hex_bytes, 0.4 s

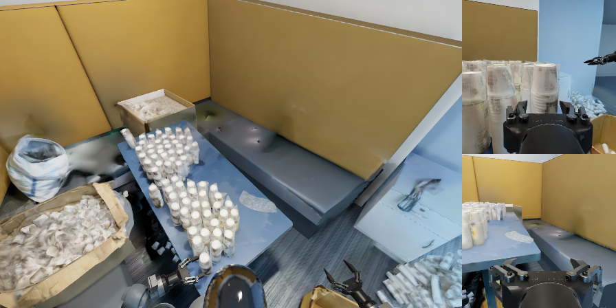R 491 997 316, -32 26 91, 94 -2 34, 103. L -80 1033 323, 87 14 48, 49 0 -87, 66. Camera 1431, 3 71 70, 100 -4 0

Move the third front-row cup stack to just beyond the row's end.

8008008008008008000008088047A98077FF8044DF
